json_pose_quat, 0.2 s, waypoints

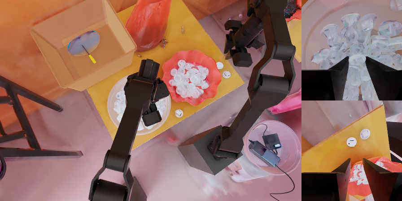R 282 -451 99, 0 24 -97, -86 50 12, 24. L 306 -86 70, 13 -9 -99, -97 19 -15, 30. Camera 131 -5 796, 22 -13 -97, -54 -84 -1
{"right": {"position": [0.282, -0.451, 0.099], "rotation": [0.058, -0.490, 0.864, 0.105], "gripper": 0.024}, "left": {"position": [0.306, -0.086, 0.070], "rotation": [0.022, -0.630, 0.772, -0.078], "gripper": 0.030}}

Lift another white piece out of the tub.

{"right": {"position": [0.281, -0.451, 0.099], "rotation": [0.058, -0.489, 0.864, 0.105], "gripper": 0.025}, "left": {"position": [0.305, -0.086, 0.080], "rotation": [0.021, -0.629, 0.773, -0.076], "gripper": 0.023}}
